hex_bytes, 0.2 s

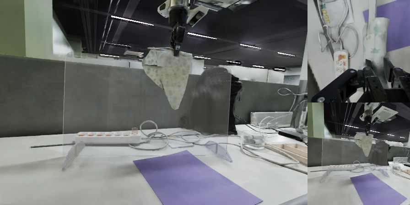R 83 -143 653, 0 100 0, 14 0 -99, 26. Camera 291, 1 10 99, 100 -6 0

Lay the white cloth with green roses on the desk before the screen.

8048077418387F47E7FEA
